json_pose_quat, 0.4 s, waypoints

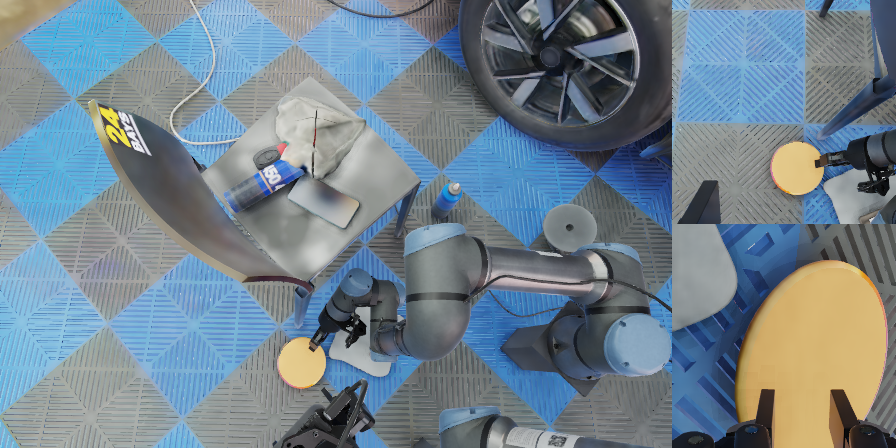R 464 232 70, -10 64 -76, -12 75 65, 28. L 370 299 756, 49 3 -87, 3 -100 -2, 88. Camera 400 207 1383, 22 -21 -95, -70 -72 0
{"right": {"position": [0.464, 0.232, 0.070], "rotation": [0.024, 0.073, -0.936, -0.343], "gripper": 0.028}, "left": {"position": [0.370, 0.299, 0.756], "rotation": [0.012, -0.968, -0.012, -0.252], "gripper": 0.088}}

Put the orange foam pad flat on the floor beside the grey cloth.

{"right": {"position": [0.469, 0.209, 0.063], "rotation": [0.024, 0.077, -0.942, -0.325]}}
